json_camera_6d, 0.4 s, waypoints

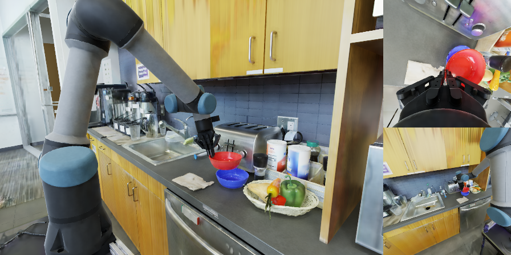R 86 115 895, 24 97 5, 82 -18 -54, 5. Camera 416, -2 -98 -19
{"arm": {"position": [0.086, 0.115, 0.895], "rotation": [0.520, -0.170, 0.837, 0.820, -0.176, -0.545], "gripper": 0.005}}

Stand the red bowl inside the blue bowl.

{"arm": {"position": [0.105, 0.124, 0.887], "rotation": [0.521, -0.175, 0.836, 0.818, -0.177, -0.547], "gripper": 0.000}}
